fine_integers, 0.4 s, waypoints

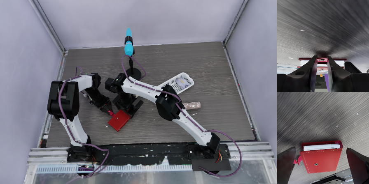R 223 112 29, -3 -10 -99, -65 -75 9, 90. L 232 208 14, -22 -25 -94, 75 -66 0, 20. Camera -196 -2 953, 51 4 -86, -1 -100 -5
22345,11213,2866,28485,-10654,64,9012,23192,20839,1390,27033,12239,-4653,1954

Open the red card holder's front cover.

20902,11090,3011,28224,-10738,-105,9024,23193,20842,1388,27025,12246,-4654,0
